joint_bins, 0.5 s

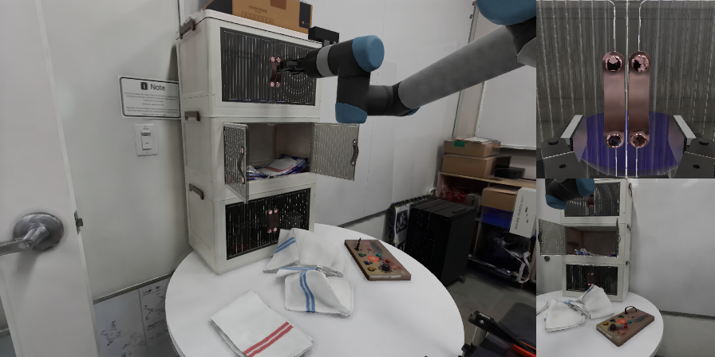R joints -198 -66 83 -197 -71 0, 809 -40 678, 100 1 0, 1 -100 0, 56. Camera 130 501 538, 80 -55 -23, -57 -82 1

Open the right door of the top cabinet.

130 134 119 131 126 128 169
